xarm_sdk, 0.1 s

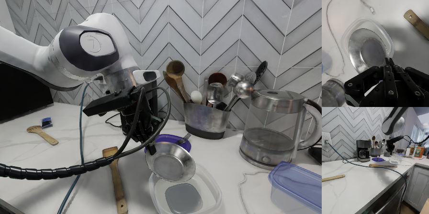R 531 -207 123, 1 -35 -94, -7 93 -35, 3. Camera 247 -427 382, 78 51 -36, 53 -84 -3
arm.set_servo_cartesian([531.2, -206.6, 122.6, -159.6, -0.9, -176.2])
arm.set_gripper_position(28)

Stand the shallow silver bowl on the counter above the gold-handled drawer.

arm.set_servo_cartesian([505.4, -159.6, 126.9, -157.7, -0.4, -176.8])
arm.set_gripper_position(1)
